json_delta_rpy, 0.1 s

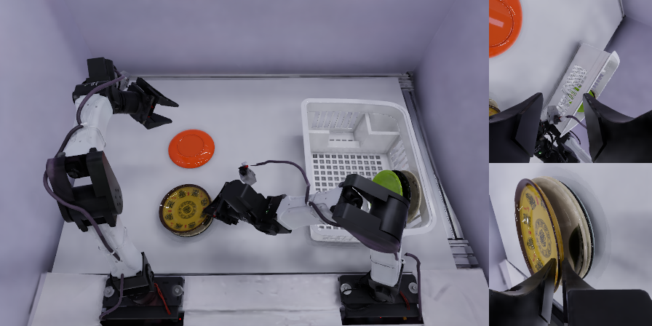R 210 143 60, 50 62 -60, -9 -66 -75, 10. L 437 248 215, 48 -59 -65, 48 -45 76, 44. Camera -161 48 968, 50 -1 -87, -1 -100 0

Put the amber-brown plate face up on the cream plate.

{"right": {"position": {"x": 0.1, "y": 1.3, "z": 1.6}, "rotation": {"roll": 0.1, "pitch": 0.2, "yaw": 0.1}, "grip": 0.19}, "left": {"position": {"x": 1.0, "y": -11.4, "z": 8.9}, "rotation": {"roll": -1.1, "pitch": 2.3, "yaw": 0.2}}}
